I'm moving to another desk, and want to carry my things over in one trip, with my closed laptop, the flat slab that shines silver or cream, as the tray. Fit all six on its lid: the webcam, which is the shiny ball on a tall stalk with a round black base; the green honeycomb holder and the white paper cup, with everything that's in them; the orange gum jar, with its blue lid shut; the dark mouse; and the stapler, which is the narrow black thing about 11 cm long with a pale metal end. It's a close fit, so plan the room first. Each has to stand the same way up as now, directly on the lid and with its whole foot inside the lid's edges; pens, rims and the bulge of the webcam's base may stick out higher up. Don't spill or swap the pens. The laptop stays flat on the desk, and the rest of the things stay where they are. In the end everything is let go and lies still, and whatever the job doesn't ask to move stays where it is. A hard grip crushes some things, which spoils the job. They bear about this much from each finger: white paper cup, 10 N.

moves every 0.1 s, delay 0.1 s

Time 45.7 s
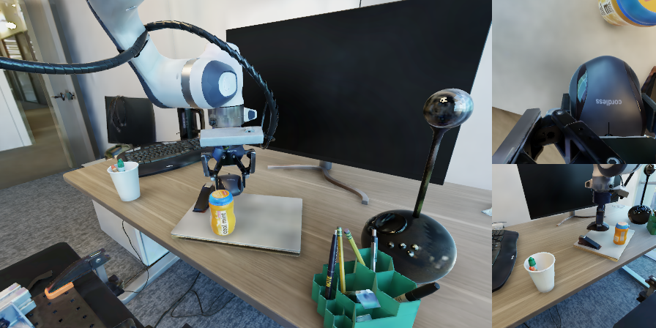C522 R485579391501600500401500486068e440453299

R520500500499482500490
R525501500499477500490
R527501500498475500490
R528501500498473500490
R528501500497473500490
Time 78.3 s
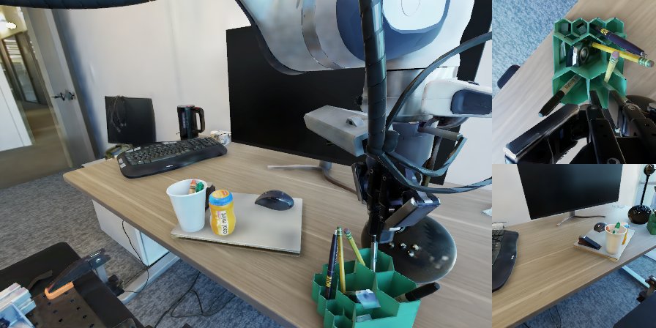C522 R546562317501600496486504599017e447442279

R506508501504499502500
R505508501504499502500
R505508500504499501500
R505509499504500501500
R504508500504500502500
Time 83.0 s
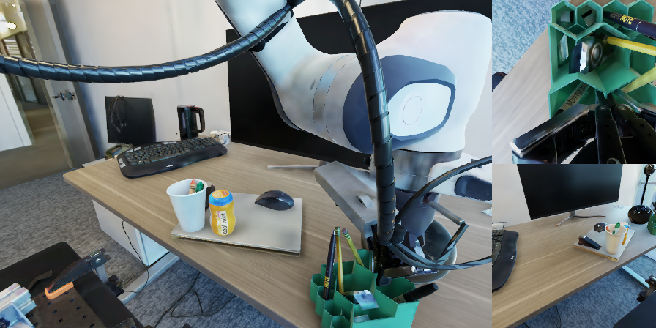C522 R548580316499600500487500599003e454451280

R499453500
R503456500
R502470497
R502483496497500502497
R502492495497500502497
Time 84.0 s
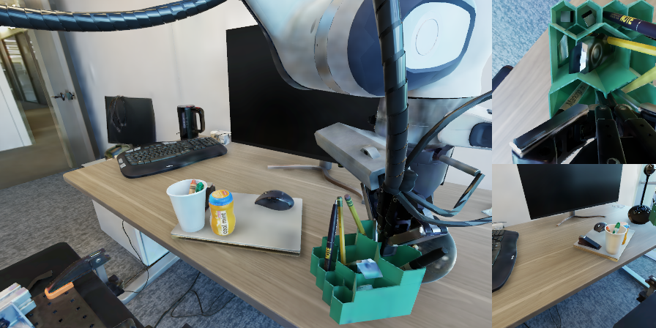C522 R548567316499600501487499599003e450445278

R504497499
R503499500
R502501500
R501502500
R501503500
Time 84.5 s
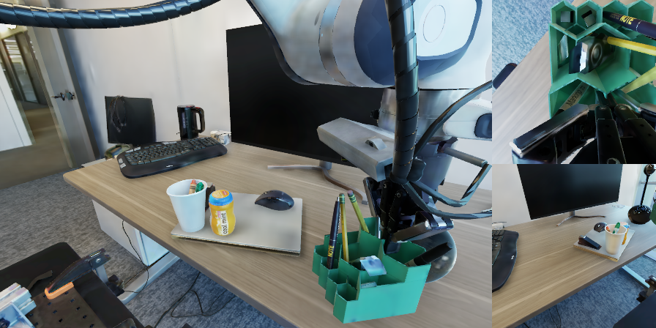C522 R549566316499600500486500599003e450445278

R501503500
R501502500
R501502501
hold
hold
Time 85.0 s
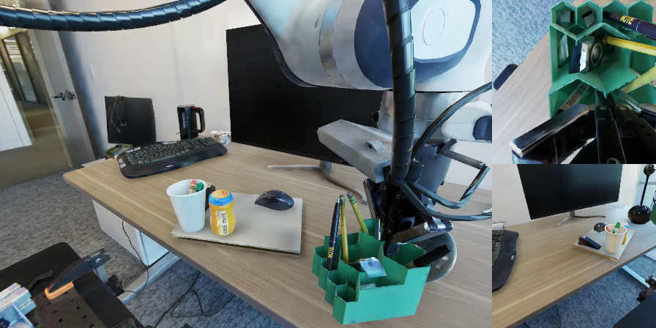C522 R549567316499600499487501599003e450445279

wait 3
R495494506500497500497
R490488512500495500497
R480476525500489500497
R470464536500485500497
R461455545501480501497
R455451549501478501497
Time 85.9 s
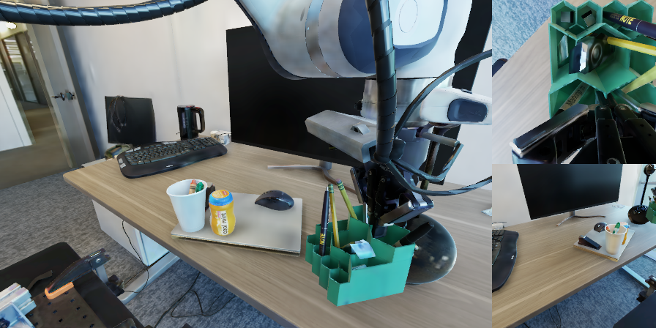C522 R545561326501600498476502597003e446443280

R456456543501479502497
R459464535501480502497
R462471529501482502497
R472481516501486501497
R472483517501486501497
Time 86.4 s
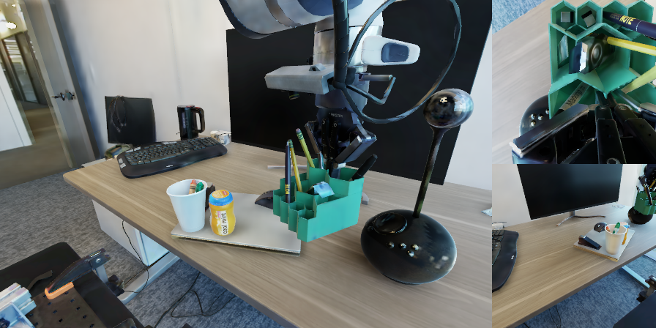C522 R533548343501600499456501590003e439438282

R470483520501485501497
R466480525500483501497
R470483520500486501497
R470483522500486501497
R470483524501485501497
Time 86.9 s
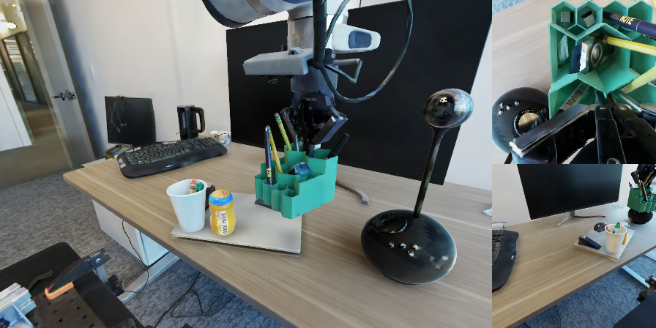C522 R524543353501600498443502582003e436436283

R469483528501483501497
R475485522501486501497
R474486524500485501497
R474488526500484501497
R471488531500482501497
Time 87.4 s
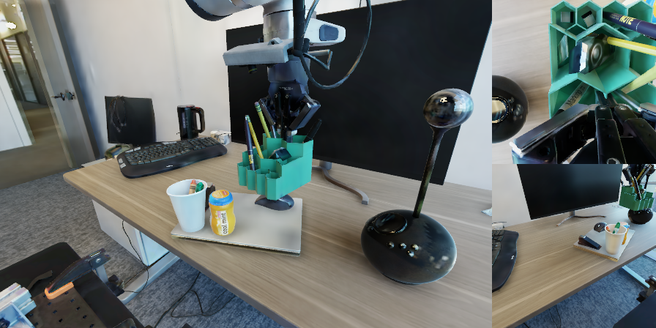C522 R516540363501600499431501573003e433435284

R477490525500486501497
R476493527500485501497
R476496529500484501497
R474498534500482501497
R480499528500486501497
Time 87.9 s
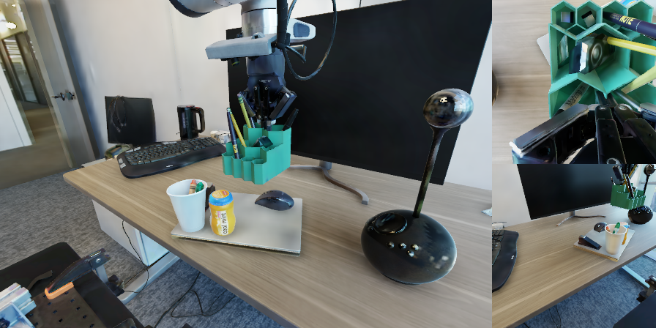C522 R507537374501600499420501560003e431435287

R480500530500485501497
R479501532500484501497
R476501537500482501497
R481501530500485501497
R480503531501485501497
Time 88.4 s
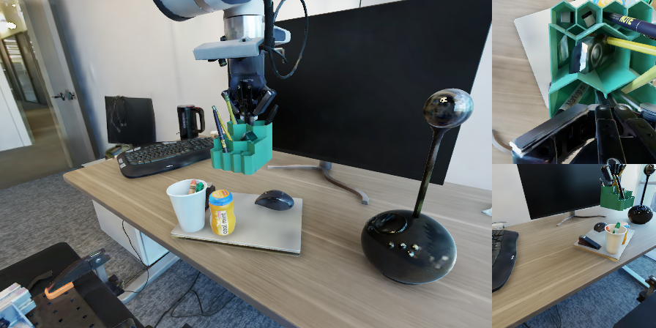C522 R497537385501600499411502546003e430438291

R480504533501484501497
R477505536500482501497
R482504530500486501497
R485514529500487501497
R488524527500488501497
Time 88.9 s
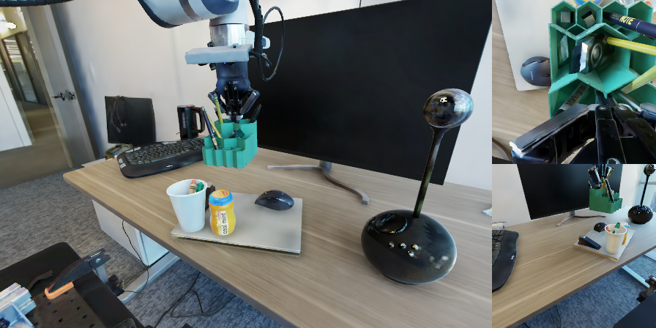C522 R488539398501600499405502530003e430442297

R493521520500491501497
R498525516501493501497
R503527513501495501497
R505530510502496501497
R505534509503497500497
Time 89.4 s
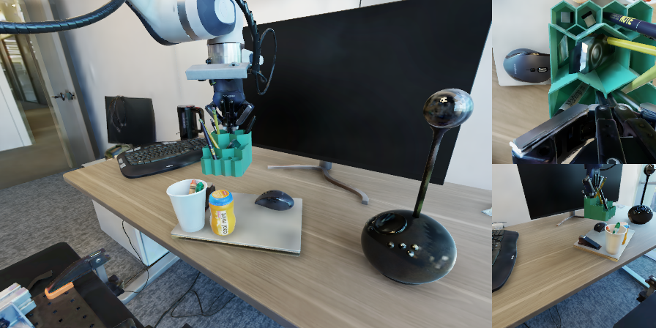C522 R486549402500600496403501524003e431448302

R504536508503497500497
R504536506503497500497
R503535505503497500497
R503534504503498500497
R503524503503498500497
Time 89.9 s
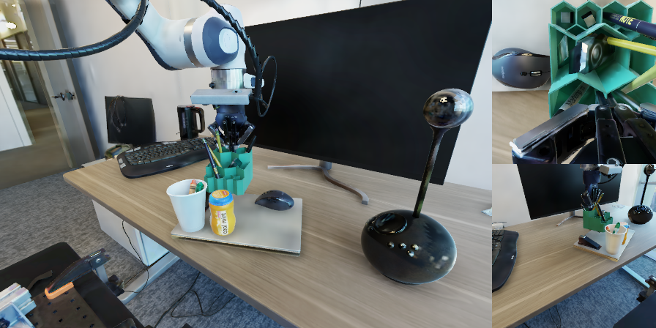C522 R486563403500600497403501524003e433454305

R503522502503498500497
R503519502502498500497
R503518502502498499497
R503514502503498499497
R503512502503498499497
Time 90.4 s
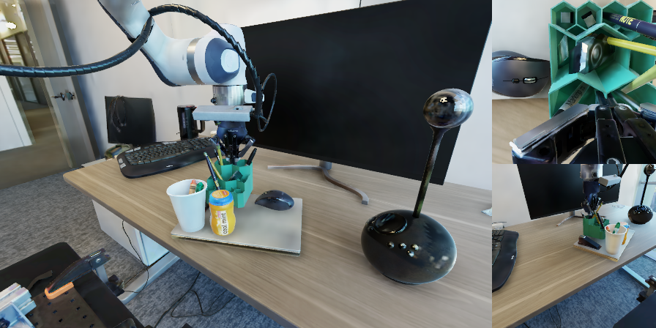C522 R486571403500600497403501523003e435457307

R502510500503498500497
R500509498502498500497
R500509497502498500497
R499510497502498500497
R499510496503498499497
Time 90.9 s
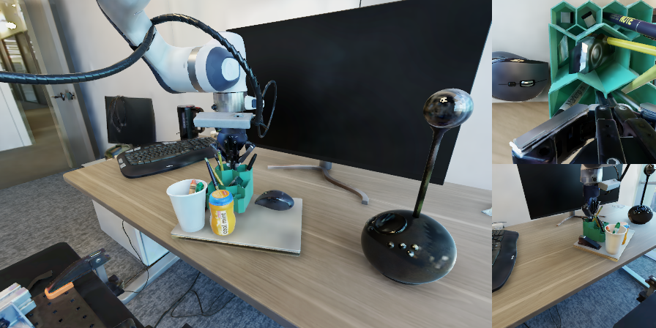C522 R486574403500600497403501523003e435459308

R499508496503498499497
R499505496502498500497
R499502497
R500500498
R500500498
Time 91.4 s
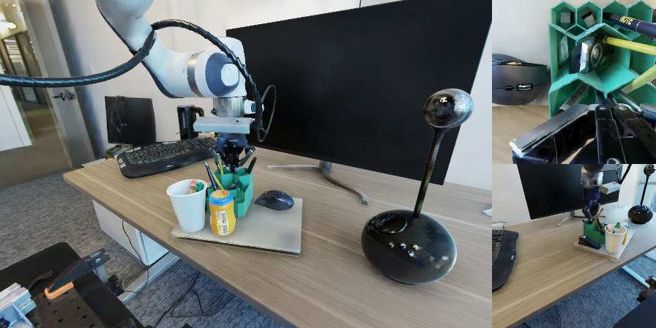C522 R486576402500600497403501523003e435459308

R500500498
R500500498
R500499497
R499498497
R499497498
R497496499
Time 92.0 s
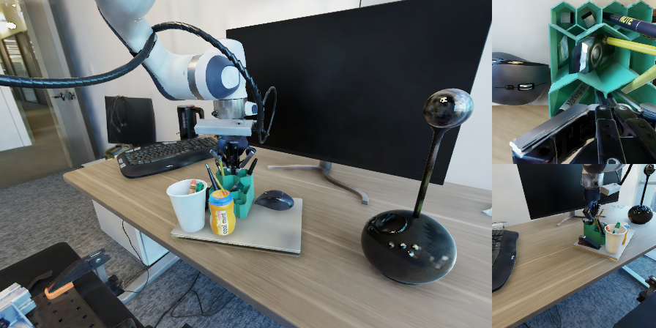C522 R487577402501600498402501521003e436459308

R497496499
R497497500
R497498500
R498500501
R498501501
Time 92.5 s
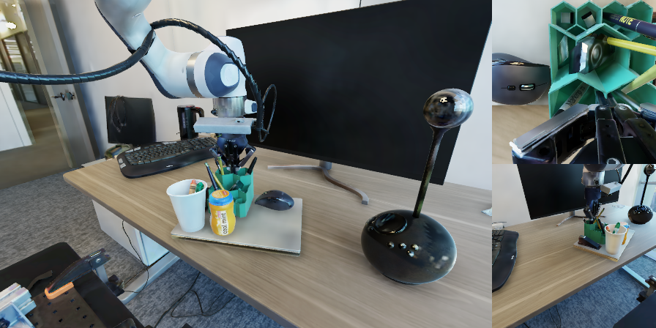C522 R486576401501600499402501521003e435458307

hold
hold
hold
hold
hold
hold
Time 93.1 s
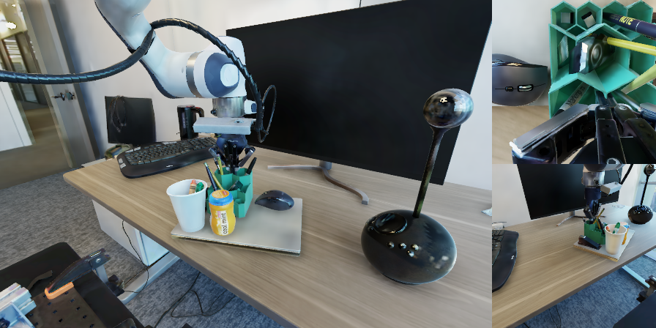C522 R486576401500600499402500522003e435458307

R500504501
R501507501
R501507501
R501507501501500499514
R501506502501500499507
R501505502500500500506
R501505501
R501505501
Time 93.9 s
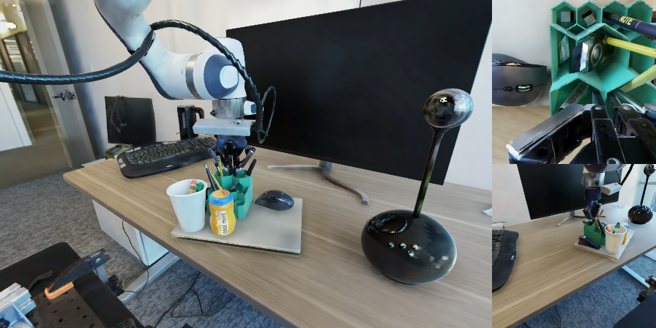C522 R486576402500600499402500522011e435458307

R501505501
R501504501
R501503501
R502502501
R502500502
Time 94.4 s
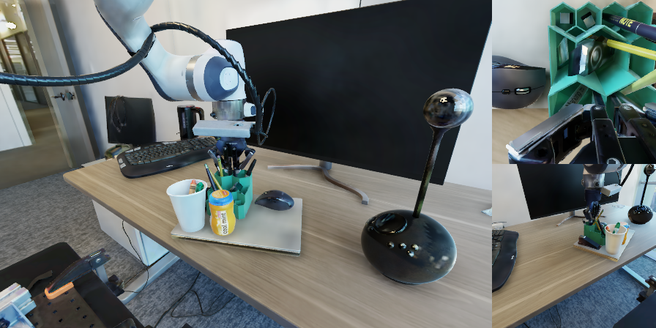C522 R486578401500600499402500522011e436458307

R502500502
R502499502
hold
hold
hold
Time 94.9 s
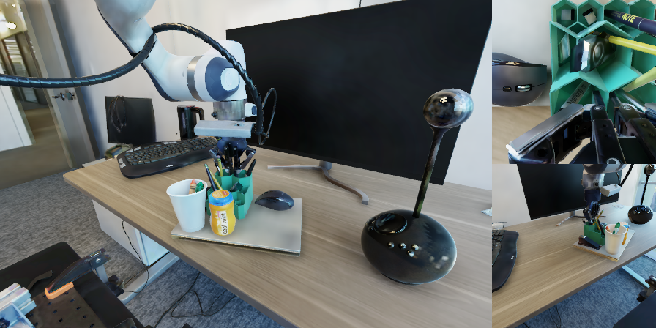C522 R486577402500600500402500522011e436459307

R499500498
R499500498
R499500498
hold
R498491496
R496482494
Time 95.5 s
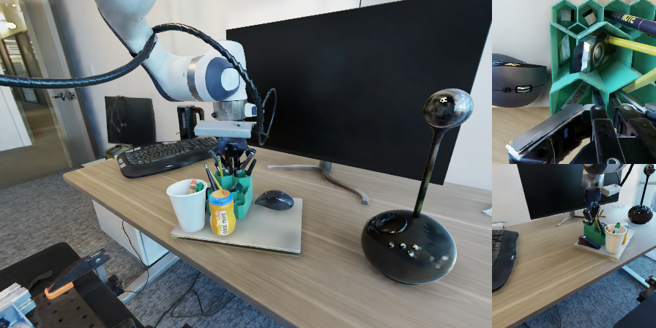C522 R486578402500600499402500522011e436458307

R496469493
R495458492
R504444487501500499500
R513437482503501499500
R525435473504502499540
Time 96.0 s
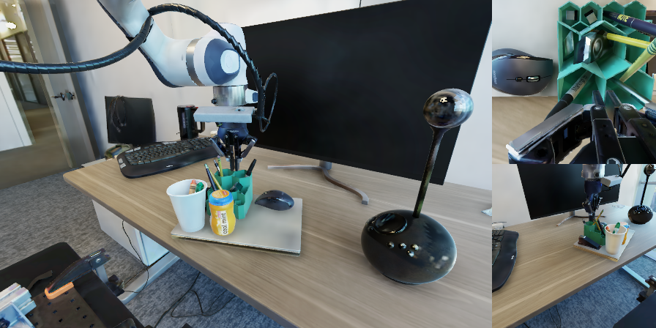C522 R489565402501600500402501522011e435453304

R533438465505502500540
R536441459506502500540
R536444457506503499540
R534446457506503499540
R532447458506502499540
